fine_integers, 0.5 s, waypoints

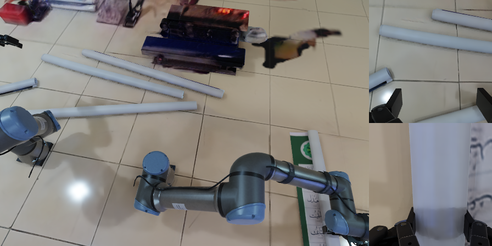R -111 -1193 40, 0 0 -100, -4 100 0, 54. L 374 421 426, 47 -2 -88, 2 -100 3, 88. Camera -294 -547 1149, 49 9 -87, 19 -98 0
-11114,-119296,3977,-669,31395,-11,5386,37352,42053,42605,30223,473,7583,8759

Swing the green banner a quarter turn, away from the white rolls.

-11115,-119255,2980,-664,31394,7,1403,37352,42053,42606,30223,472,7584,8760
